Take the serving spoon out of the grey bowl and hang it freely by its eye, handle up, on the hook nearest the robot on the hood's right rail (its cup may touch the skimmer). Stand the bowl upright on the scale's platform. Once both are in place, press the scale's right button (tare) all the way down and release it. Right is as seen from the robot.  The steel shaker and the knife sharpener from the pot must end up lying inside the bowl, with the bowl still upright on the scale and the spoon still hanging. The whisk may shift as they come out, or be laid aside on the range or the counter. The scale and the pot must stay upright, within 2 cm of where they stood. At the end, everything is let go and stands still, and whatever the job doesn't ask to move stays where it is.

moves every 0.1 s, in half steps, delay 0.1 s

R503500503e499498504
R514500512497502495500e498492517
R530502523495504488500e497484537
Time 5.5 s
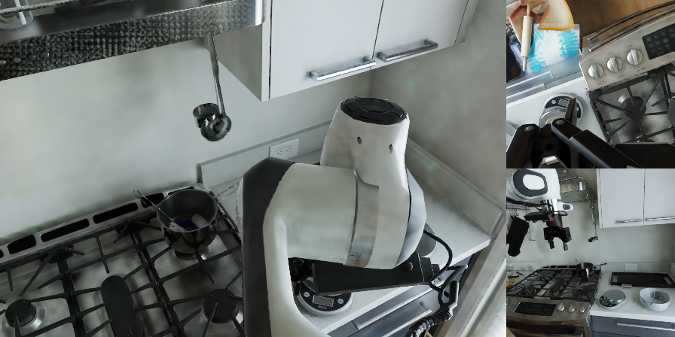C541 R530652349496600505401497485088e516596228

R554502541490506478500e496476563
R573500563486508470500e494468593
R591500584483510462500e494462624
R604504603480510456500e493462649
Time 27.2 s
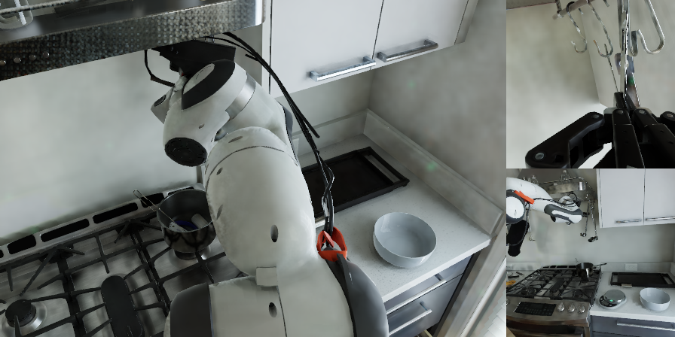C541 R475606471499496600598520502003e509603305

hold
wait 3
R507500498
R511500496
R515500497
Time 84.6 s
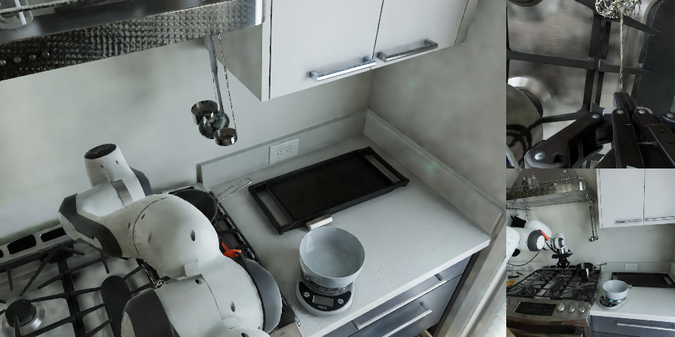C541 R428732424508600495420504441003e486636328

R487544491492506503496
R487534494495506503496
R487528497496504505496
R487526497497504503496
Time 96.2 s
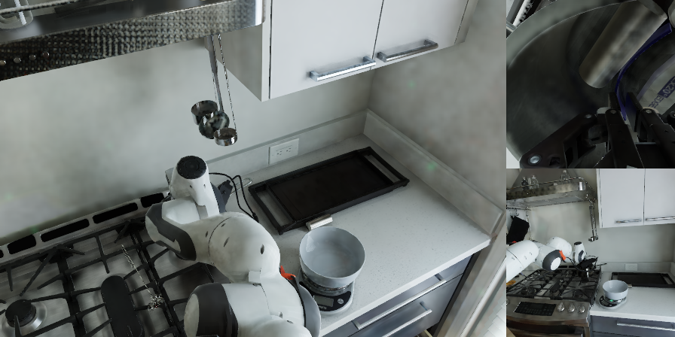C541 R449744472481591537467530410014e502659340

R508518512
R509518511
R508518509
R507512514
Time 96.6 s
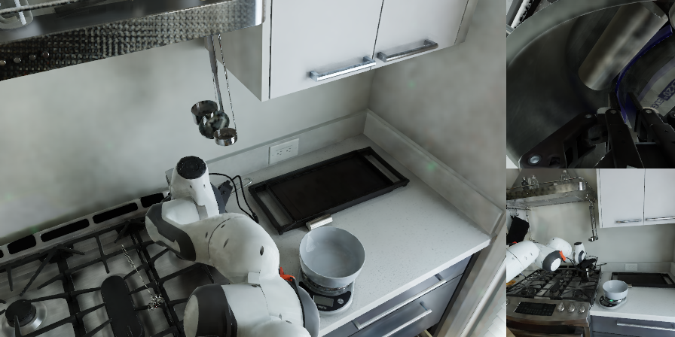C541 R449746471482592536468529410014e502660340

R505502515
R505494515
R504494511
R502494507
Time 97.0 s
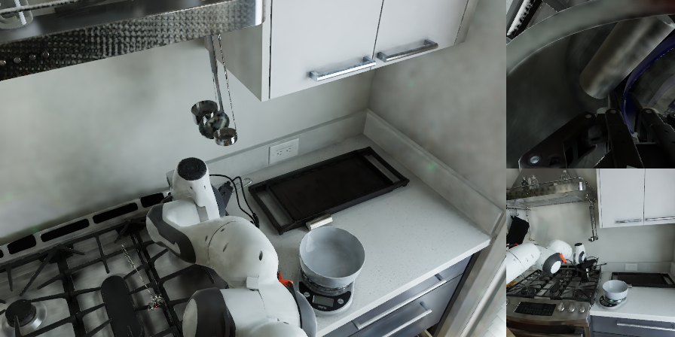C541 R450747473482591536469530410014e501663341

R500494503
R500494500
R498494499
R498494499
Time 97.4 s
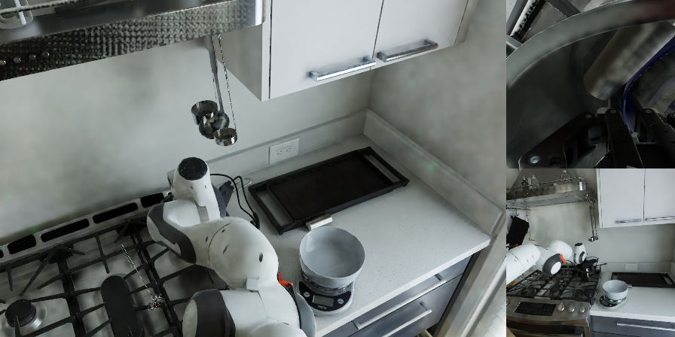C541 R450747473482591537468530410014e501664341

R498494499500500500486
R501494498500500500486
R503494500500500500488
R504496498500500500494
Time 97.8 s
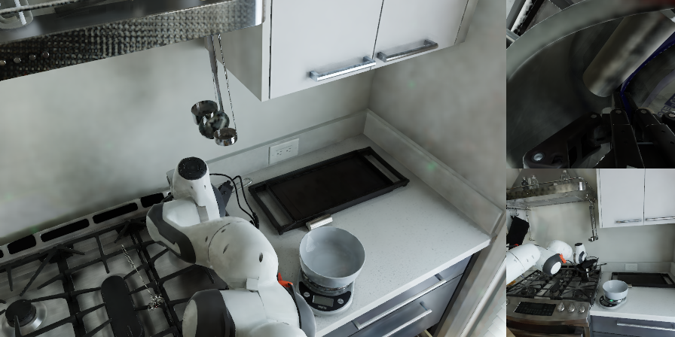C541 R449746473482591537469530410006e501664341

R503496500500500500494
R501498498500500500494
hold
R500498497
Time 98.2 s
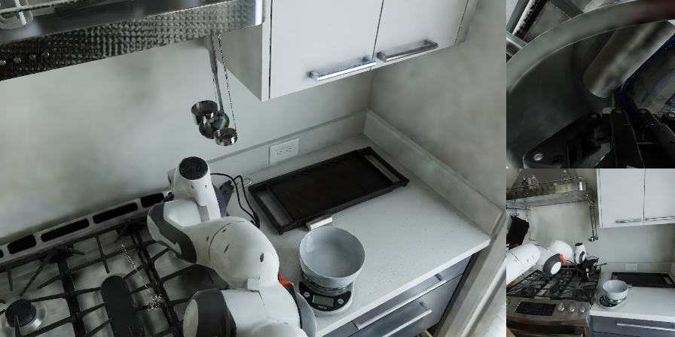C541 R450746473481591537468530410006e501663341

R500498497
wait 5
R501472498
R503446500
R509422502500512500494
R514408502498522499494
R520412499496536499494
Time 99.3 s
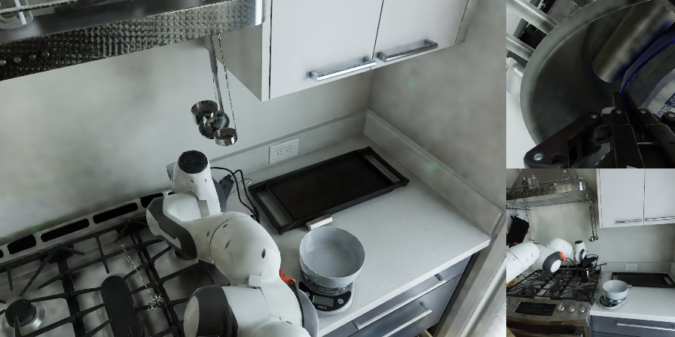C541 R450739475481590538467531411006e502660340

R527422497496546499494
R530432496495552496494
R530440496497554495494
R525442495498554496494
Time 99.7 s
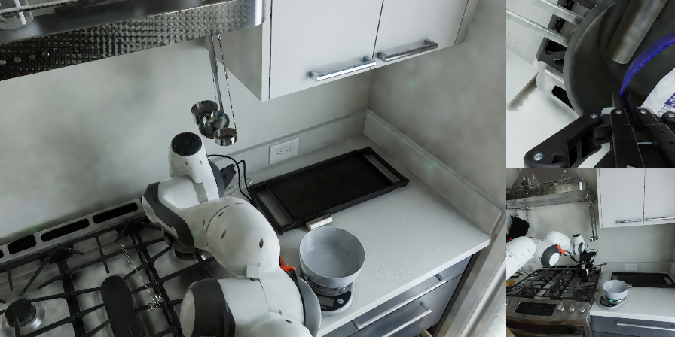C541 R454725476490591540448530420006e501651338

R521440494498556496494
R519442493500552497494
R518442494500550497494
R510460498500536497494
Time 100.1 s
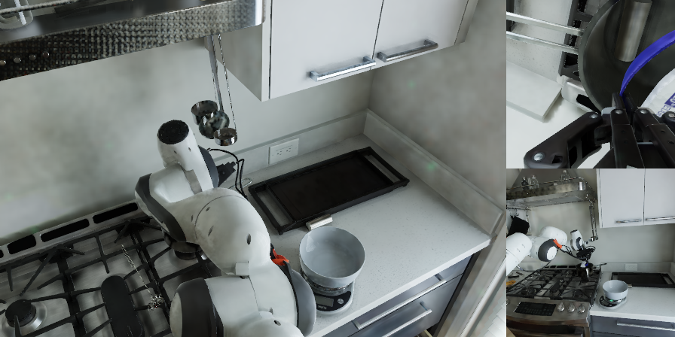C541 R456718475499591541432529433006e499647337

R504476501500524497494
R499490504501514498494
R495498506501510498494
R495498506501508498494
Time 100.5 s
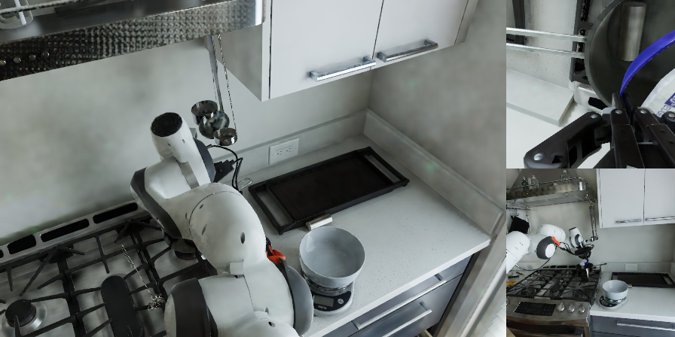C541 R458714474503591540426529440006e498645336

R492498506501506498494
R489498506
R491498508
R495502509
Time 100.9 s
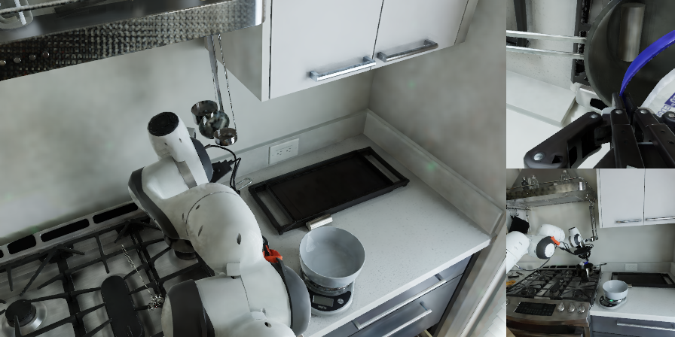C541 R457713474505591540424530442006e497646336

R501504508
R502506507
R502504504
hold
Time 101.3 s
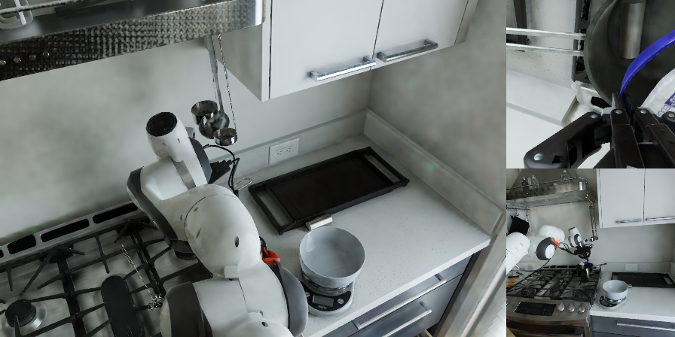C541 R457714475505591541424530443006e496647336

hold
R498496499
R497498497
R498498496
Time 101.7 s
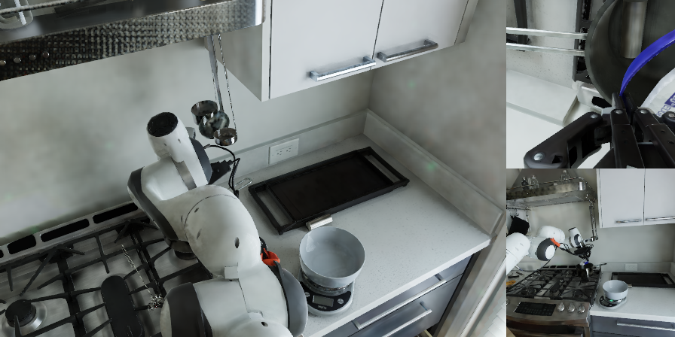C541 R458714475505591541424530443006e496648336

hold
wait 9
R511500469
R520500440
R519498438
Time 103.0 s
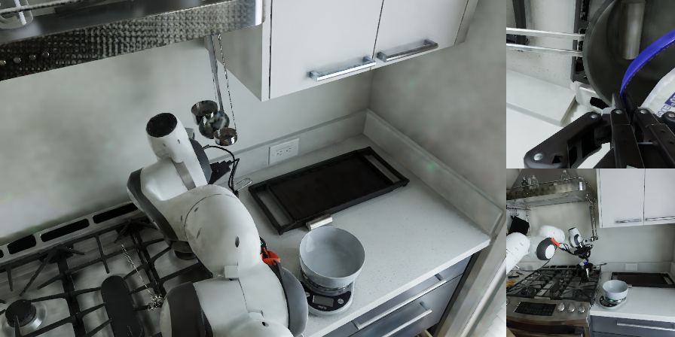C541 R457714474505591541425530442006e496646336

R527494420
R528494406
R532496393
R527496410
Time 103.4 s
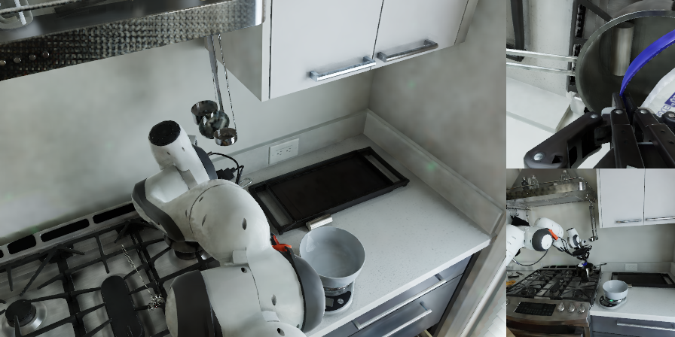C541 R461715464505591540426530440006e501631330

R533496410502506504495
R537494411502506504495
R541494406503506505495
R534492427505506504495
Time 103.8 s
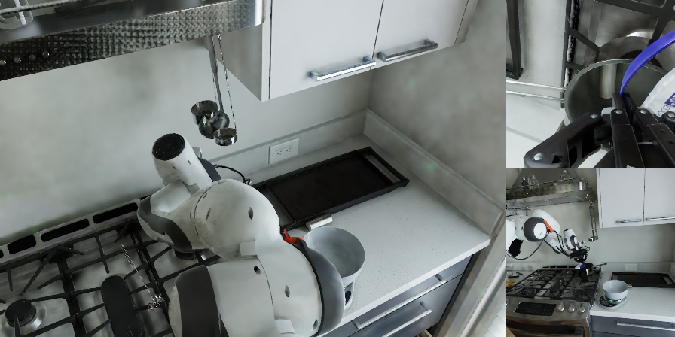C541 R465715453505592539426530440006e505621324

R543490432503506505495
R554488438503508505495
R565488437503508508495
R550488454503508508495
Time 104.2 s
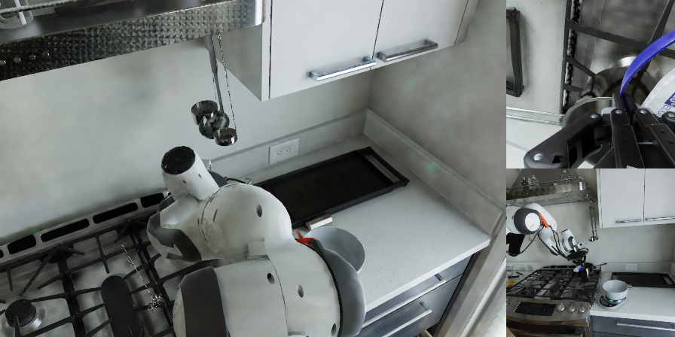C541 R472716442506592538425529440006e508612317

R558486463504508511495
R563486473502508513495
R575486480502508513495
R559484490502506510495
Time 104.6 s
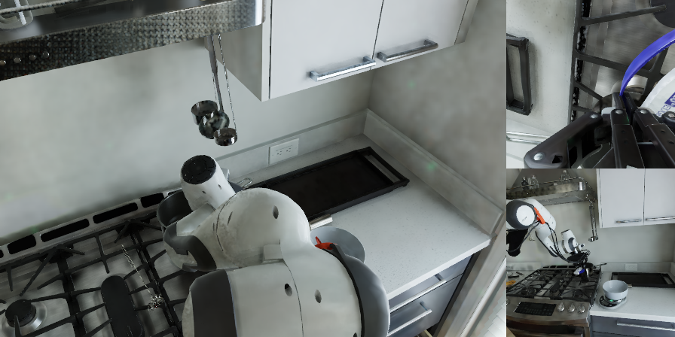C541 R484716435505593537423527443006e513607311

R561484500502504510495
R563482507502504513495
R575482512502504513495
R561482515504504511495
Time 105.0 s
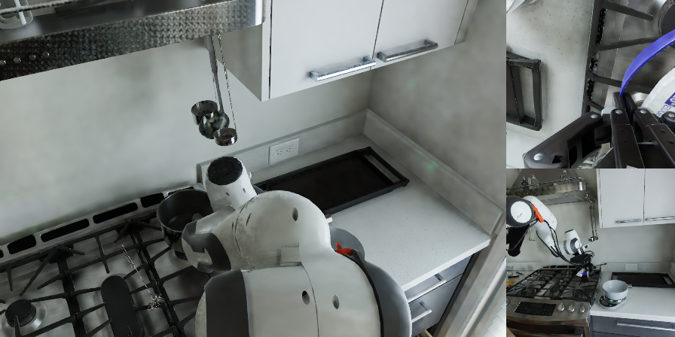C541 R495717432504594534421524444006e517605308

R564484518504506511495
R564484518504506511495
R574484519504506514495
R560482520504504511495
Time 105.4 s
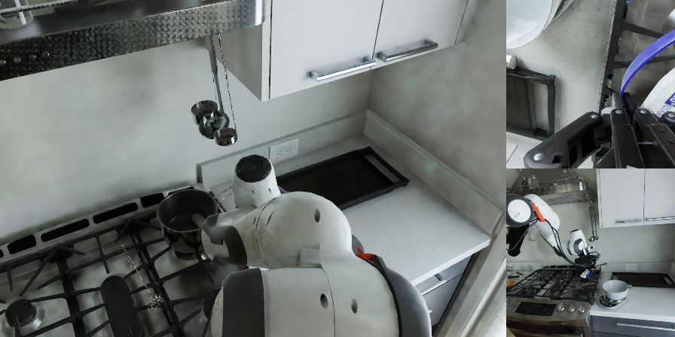C541 R505717432503594533419521445006e520605307

R567482521504506511495
R568484522504506511495
R577484521502506513495
R561486521502506510495
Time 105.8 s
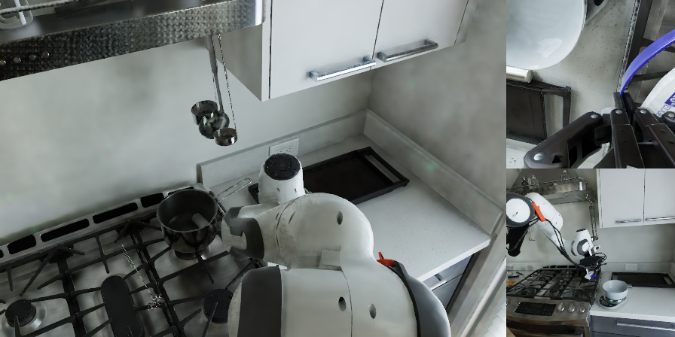C541 R517716432500595532418518447006e524604306

R567488523502506510495
R570492523501506511495
R578494525500506513495
R565494529498506511495
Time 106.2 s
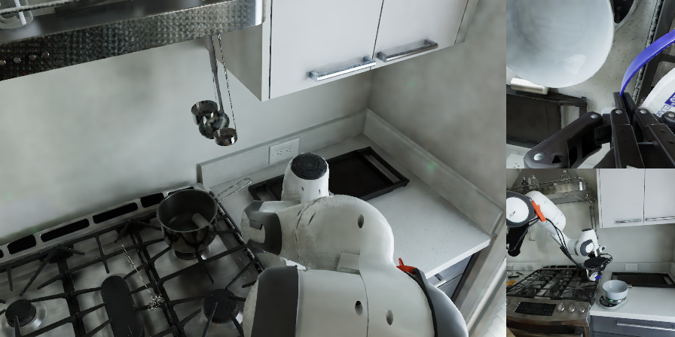C541 R528716431499595532416516448005e528604305

R567500539500506513495
R568508550500506513495
R578514557501506514495
R562512556501506514495
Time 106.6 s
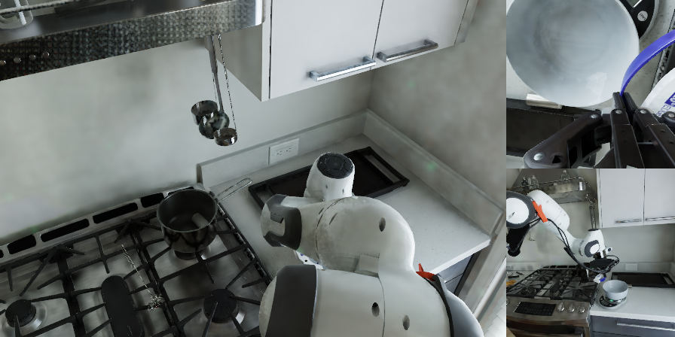C541 R539717430498596529414513450005e532606306

R560526565501506514495
R556536572501506514495
R558548579501506514495
R548540573501506511495
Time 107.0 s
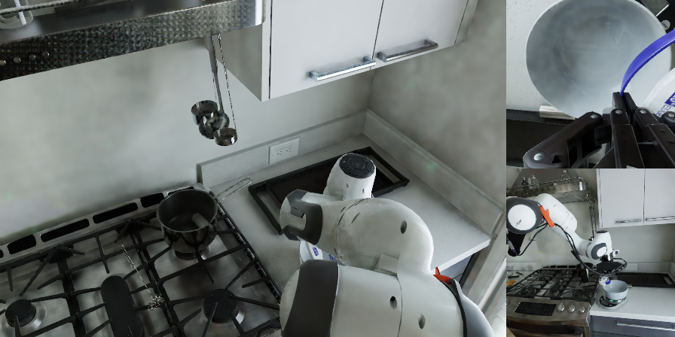C541 R548721433495596528413510451005e537610309

R546552572502506510495
R542560568502504510495
R542566565502504507495
R535566557503504505495
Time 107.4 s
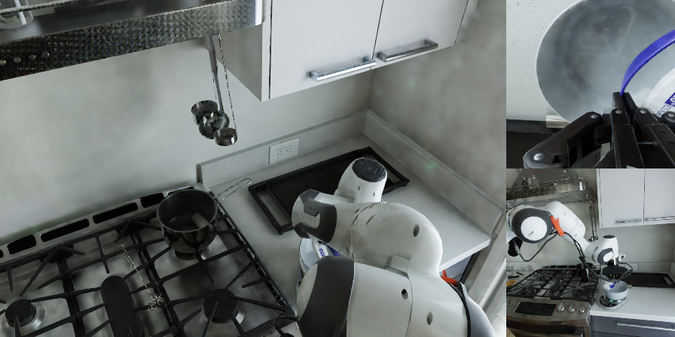C541 R553730438492596527412506453005e543618315

R529562549
R522552545
R519542543
R517532544506502500495
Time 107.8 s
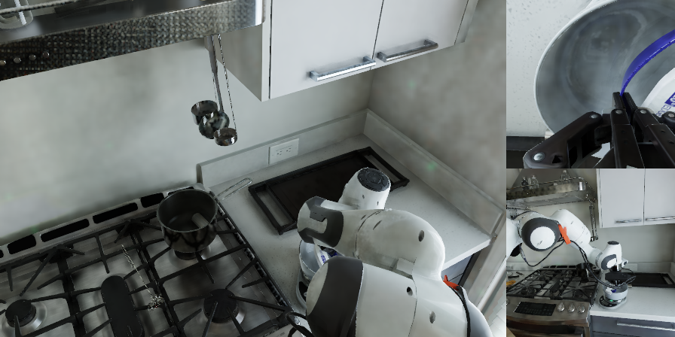C541 R555739439490596525412503453005e546623319

R519520543507504498495
R519518543507504498495
R520518541507504498495
R519522540507504498495
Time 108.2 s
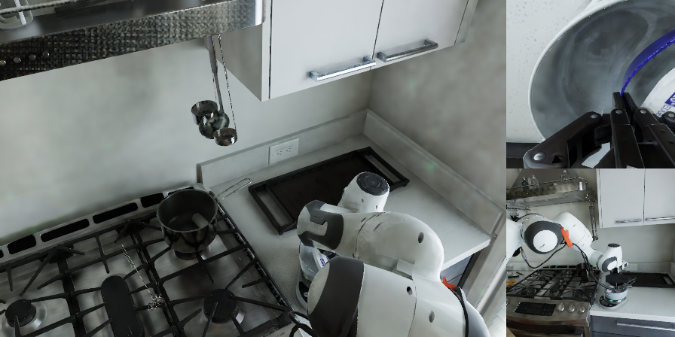C541 R555741440490596525412503453005e546625320

R519524540507504498495
R519524540507504498495
R520518541508504497495
R521512540508504497495
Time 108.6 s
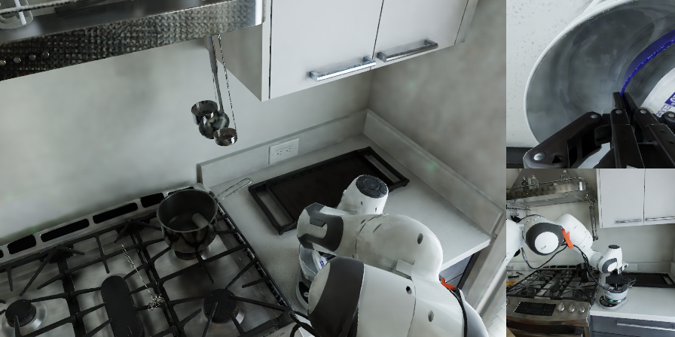C541 R554744440489596524412502452005e546626321

R520508538507504498495
R520506538507504498495
R520504538507504498495
R520504538507504498495
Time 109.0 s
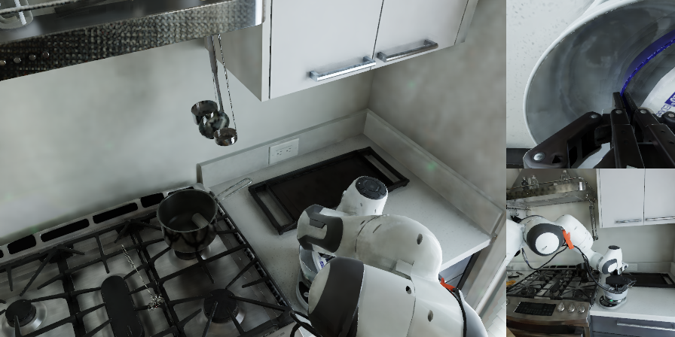C541 R555744440490596525412503452005e547628321

R517504536507504498495
R512502529506504500495
R507500519
R502496510
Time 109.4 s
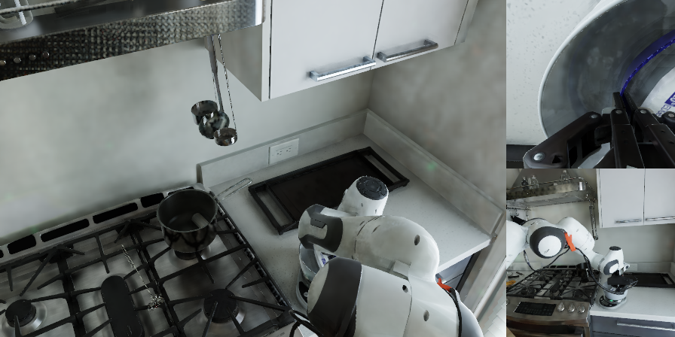C541 R557746444491596528412505453005e547630323

R502494501
R500494497
R498496496
R498498493
